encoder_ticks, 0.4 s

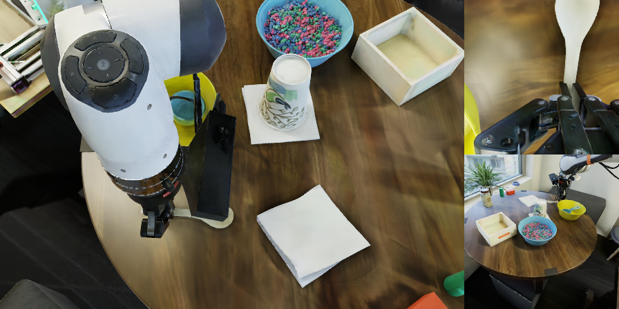R joints -6 33 -18 -84 11 117 116, 666 -242 17, 0 0 -100, 60 -80 0, 9. Camera 881 -328 615, -30 33 -89, 74 67 0
1981,2429,1843,1090,2169,3374,3371,9

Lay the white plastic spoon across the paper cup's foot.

2014,2348,1839,1110,2149,3280,3409,0
